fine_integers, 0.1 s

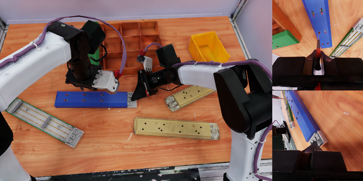R 332 -9 23, -3 84 -55, 46 -47 -75, 0. L 337 179 116, 5 2 -100, -96 27 -4, 13. Camera 7 -1 697, 46 -2 -89, -1 -100 2
33195,-895,2273,-20935,-5266,-2473,0,33701,17889,11589,-18730,24571,-196,1314

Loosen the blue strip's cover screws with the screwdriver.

32720,-2023,-449,-21810,-5105,-2124,0,33767,17865,10097,-18777,24672,139,0
